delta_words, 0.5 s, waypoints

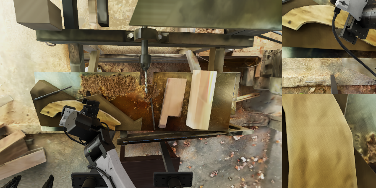R -262 583 -172, -59 78 21, 36 3 93, 94. L -302 327 -304, 0 90 43, 100 0 0, 94. Camera 637, 1 99 -17, 100 -1 0

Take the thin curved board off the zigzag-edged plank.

R left 7 down 6 near 2 ccw 1 tipleft 1
